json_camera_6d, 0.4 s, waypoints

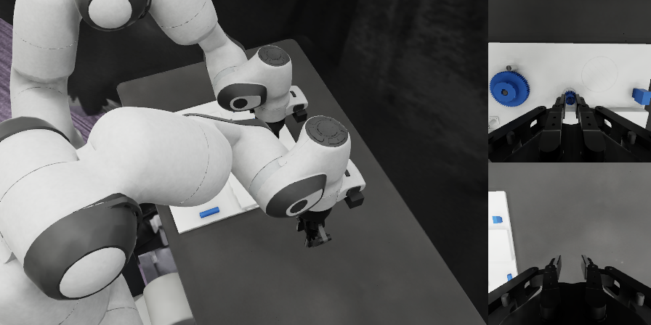R 129 145 1078, 0 59 81, 37 75 -55, 32. L 64 -37 1396, 0 60 80, 37 75 -55, 14. Camera 1140, 0 -59 -80
{"right": {"position": [0.129, 0.145, 1.078], "rotation": [0.931, -0.294, 0.218, 0.366, 0.750, -0.551], "gripper": 0.032}, "left": {"position": [0.064, -0.037, 1.396], "rotation": [0.930, -0.296, 0.218, 0.367, 0.747, -0.554], "gripper": 0.014}}

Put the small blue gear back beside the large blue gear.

{"right": {"position": [0.129, 0.145, 1.078], "rotation": [0.931, -0.293, 0.217, 0.365, 0.750, -0.552], "gripper": 0.032}, "left": {"position": [0.065, -0.036, 1.398], "rotation": [0.931, -0.293, 0.219, 0.366, 0.748, -0.554], "gripper": 0.005}}
